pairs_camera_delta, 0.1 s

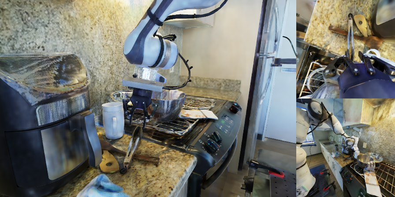R -42 101 703, -16 98 10, -98 -17 10, 46. Camera 335, 0 -97 -25

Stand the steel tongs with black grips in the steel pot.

position x=-2 y=+20 z=+5 rotation rx=+0.1 ry=-0.4 rz=-0.1 grip=+11
